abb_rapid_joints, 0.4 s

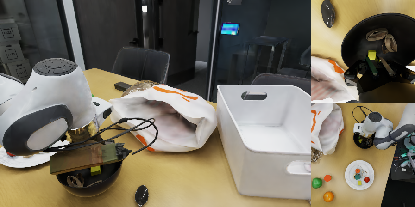R joints 18 -11 -19 -159 16 165 -51, 450 4 27, 27 14 -95, -57 82 -3, 26. Camera 109 -335 447, 82 34 -45, 37 -93 -3
MoveAbsJ [17.8,-10.8,-19.2,-158.5,15.6,164.6,-51.1], vmax, fine, tool0;
g_MoveTo 26.1;

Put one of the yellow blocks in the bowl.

g_MoveTo 49.8;
